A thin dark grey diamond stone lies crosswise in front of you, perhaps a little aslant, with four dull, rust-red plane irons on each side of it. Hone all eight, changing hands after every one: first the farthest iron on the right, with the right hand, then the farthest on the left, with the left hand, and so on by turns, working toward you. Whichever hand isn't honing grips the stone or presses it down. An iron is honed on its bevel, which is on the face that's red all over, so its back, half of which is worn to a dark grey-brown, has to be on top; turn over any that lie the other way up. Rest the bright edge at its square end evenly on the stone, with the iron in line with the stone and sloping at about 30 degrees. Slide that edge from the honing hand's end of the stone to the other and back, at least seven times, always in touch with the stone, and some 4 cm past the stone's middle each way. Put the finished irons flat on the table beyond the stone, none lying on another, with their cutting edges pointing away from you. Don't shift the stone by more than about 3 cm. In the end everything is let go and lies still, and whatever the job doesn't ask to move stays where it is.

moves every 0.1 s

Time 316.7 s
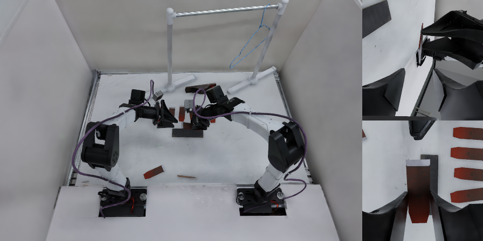C560 R506709368422563499497497600034 L487705371593536507536407499043

R500503500
R500503499
R500503499
R500503499
R500503499
R500503499
R500502499
R501502499
R501502499
R501502499
R501502499
R501502499
R501502499
R501502499
R501502499
R501502499 L512508502500498502500
L524517504500497504500
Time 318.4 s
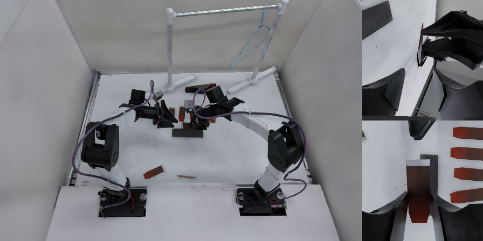C560 R506710368422563499497497600034 L488706371593537508537407499043

L530522505499496504500
L531519507500496503500
L527513510501496501500
L519499510502497497483
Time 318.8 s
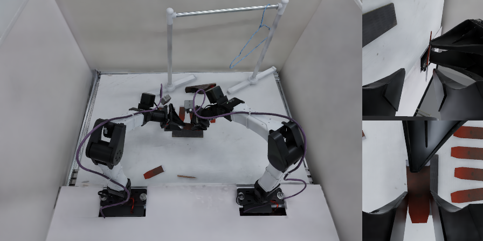C560 R506710368423563499497497600034 L496712371591541508541409501041

L513489507502500494483
L507488505502501494487
L505490503501501496500
L504491501501502496473
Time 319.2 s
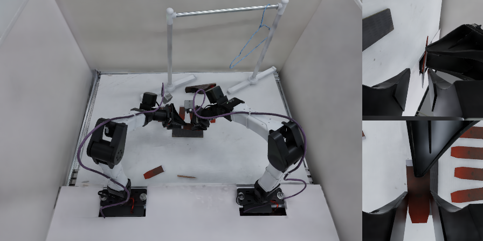C560 R506710368423563499497497600034 L498712372591540509540408500027

L504492501501502496473
L504492501501502496483
R500496501 L502496502
R500496501 L502496503
